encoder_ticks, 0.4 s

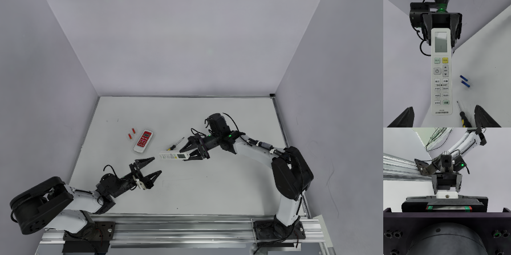R joints 38 110 76 -4 -72 91, 256 -1 217, -39 90 -18, 50 37 78, 35. L joints -46 85 8 79 11 52, 223 124 176, 55 -84 3, -50 -36 -79, 68. Camera -116 -25 964, 56 -1 -83, -1 -100 0
2475,3294,2914,2007,1226,3085,35,1522,3017,2145,2944,2168,2635,68

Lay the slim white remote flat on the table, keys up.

2475,3295,2914,2006,1226,3085,0,1527,3056,2176,2971,2183,2632,68
